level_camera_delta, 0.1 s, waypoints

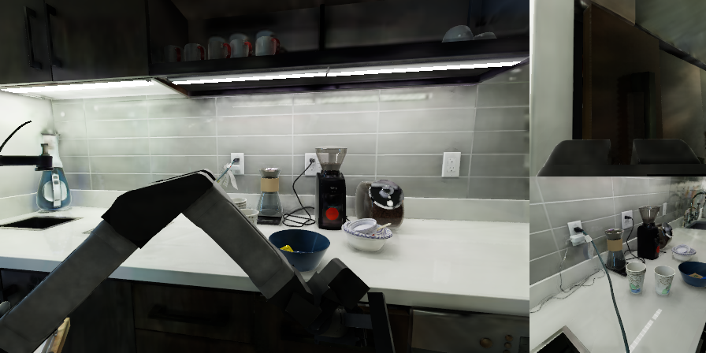R 144 390 461, 52 61 60, -11 75 -66, 0. Camera 315, 0 11 99, 100 1 0

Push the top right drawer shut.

R500510525503499501501
